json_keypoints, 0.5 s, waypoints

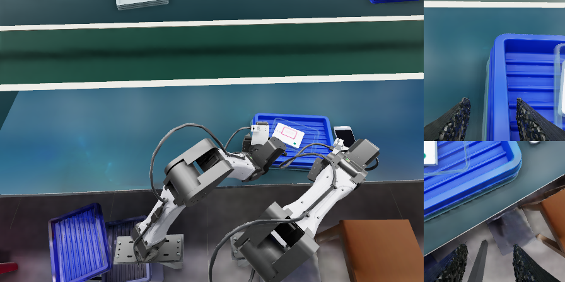R 177 -367 132, 36 -23 -91, -53 -85 1, 44. L 376 -191 52, 89 -10 -45, -10 -99 2, 44. Camera -100 -16 846, 50 -1 -86, -3 -100 -1
{"right": {"points": [134.6, -339.5, 240.9, 194.2, -339.1, 131.9, 160.4, -393.9, 132.2]}, "left": {"points": [269.8, -179.6, 106.5, 372.9, -223.5, 52.7, 379.3, -159.3, 51.3]}}

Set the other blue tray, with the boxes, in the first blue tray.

{"right": {"points": [134.6, -339.4, 240.8, 194.4, -338.6, 131.8, 160.1, -394.1, 132.1]}, "left": {"points": [264.1, -177.8, 149.3, 365.3, -223.8, 93.7, 372.8, -159.4, 92.0]}}
